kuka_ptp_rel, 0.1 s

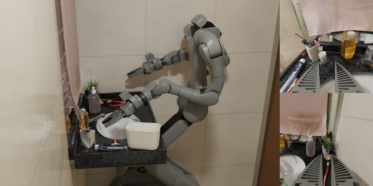R joints -146 3 10 -167 -1 -36 9, 390 -277 214, 93 -3 -37, 1 -100 9, 24. L joints 103 -7 15 -126 3 47 28, 561 205 80, 84 25 -48, 24 -97 -9, 46. Camera 534 1786 836, -10 -93 -34, -99 10 0

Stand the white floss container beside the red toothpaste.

R: GRIP(25.8)
L: PTP_REL {A1 -0.80, A2 -0.79, A3 -0.81, A4 0.94, A5 -0.42, A6 -0.01, A7 0.31}
L: GRIP(48.1)
